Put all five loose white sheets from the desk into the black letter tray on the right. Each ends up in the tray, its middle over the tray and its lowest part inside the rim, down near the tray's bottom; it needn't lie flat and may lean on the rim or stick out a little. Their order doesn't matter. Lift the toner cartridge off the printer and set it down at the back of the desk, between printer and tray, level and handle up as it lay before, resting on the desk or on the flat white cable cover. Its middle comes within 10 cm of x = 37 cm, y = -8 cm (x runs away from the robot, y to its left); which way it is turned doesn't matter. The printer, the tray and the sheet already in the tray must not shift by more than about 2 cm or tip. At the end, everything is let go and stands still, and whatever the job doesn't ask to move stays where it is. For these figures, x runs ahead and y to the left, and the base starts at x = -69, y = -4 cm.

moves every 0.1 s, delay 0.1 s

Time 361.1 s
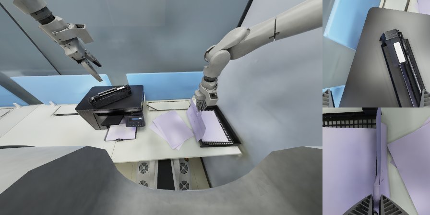C547 R567618350515599505401515500008e610499299 L406569377513595528529523407119e383487268 E500547

R531511500500500497493
R531512499500501497493
R533514500500501496493
R531514499500501497493
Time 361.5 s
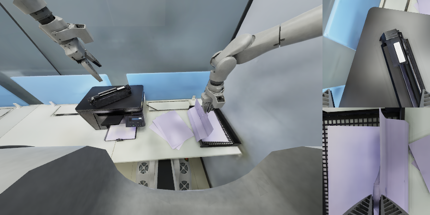C547 R580622350520598505402520499008e613502296 L406569377513595528529523407119e383487268 E500547

R529515499499500497493
R531518499499500497493
R529518498500501497493
R528520498500501497493
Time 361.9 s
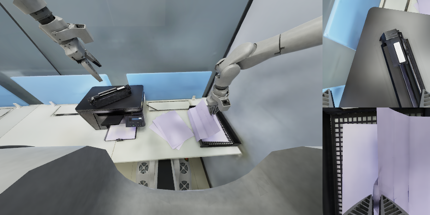C547 R592628350524597505403525499008e615505295 L406569377513595528529523407119e383487268 E500547

R528522500
R527521499500501498493
R526523497
R525524498499501498493
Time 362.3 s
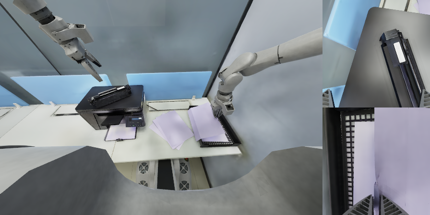C547 R602636350527596506404528499008e617509293 L406569377513595528529523407119e383487268 E500547

R524523498
R515515498e505515496
R512512498500500499493e505515495
R513513497
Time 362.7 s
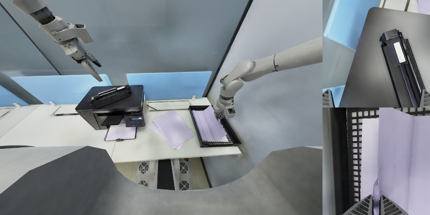C547 R610644351529596505404529499008e618514293 L406569377513595528529523407119e383487268 E500547

R512513497500501499493
R510510499
R508508500
R508507499
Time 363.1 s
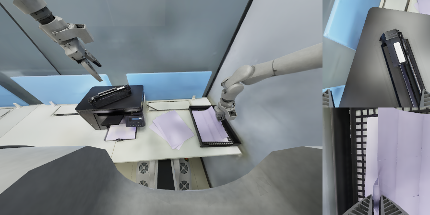C547 R614648350530595505405530500008e619517292 L406569377513595528529523407119e383487268 E500547

R506506498500500499493
R505505499
R505504500
R505504500
